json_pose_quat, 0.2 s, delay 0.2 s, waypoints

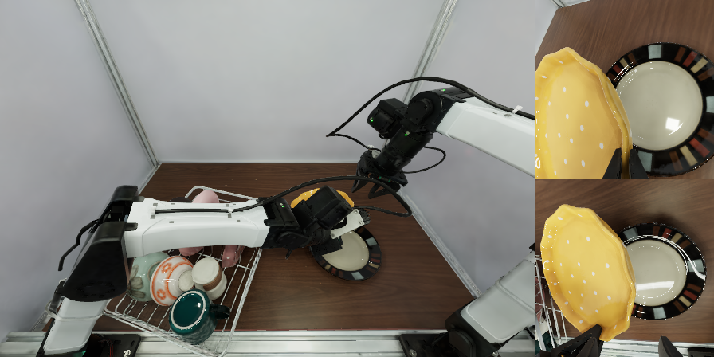R 294 -249 225, 10 25 -96, -22 -94 -26, 43. L 226 -163 147, 49 -58 -66, -87 -26 -41, 5. Camera -87 6 582, 77 0 -63, 0 -100 0
{"right": {"position": [0.294, -0.249, 0.225], "rotation": [0.130, -0.984, 0.117, -0.034], "gripper": 0.043}, "left": {"position": [0.226, -0.163, 0.147], "rotation": [0.060, 0.681, -0.604, 0.410], "gripper": 0.005}}

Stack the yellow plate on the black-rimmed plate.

{"right": {"rotation": [0.130, -0.984, 0.118, -0.038], "gripper": 0.044}, "left": {"position": [0.230, -0.160, 0.149], "rotation": [0.050, 0.689, -0.594, 0.412], "gripper": 0.000}}
